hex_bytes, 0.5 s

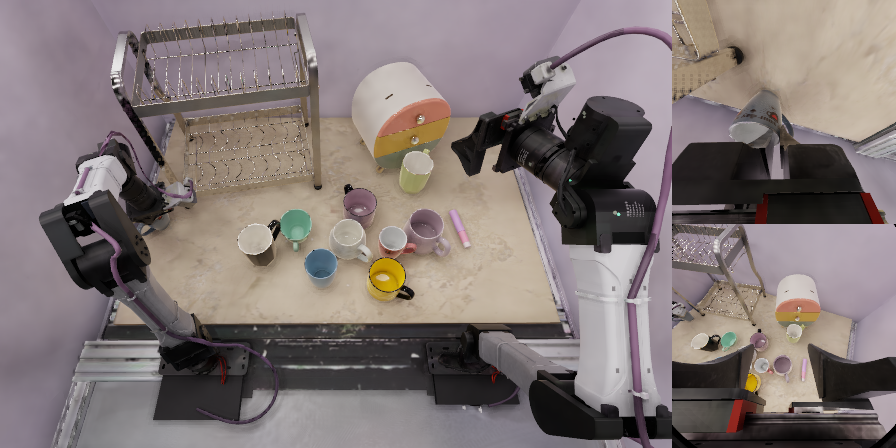R 250 437 416, -38 26 89, 92 1 39, 89. L -481 781 447, 4 99 12, 30 10 -95, 8. Camera 858, 0 87 49, 100 -1 0

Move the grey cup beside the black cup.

8008008008008008000009029555A886A850853FFF
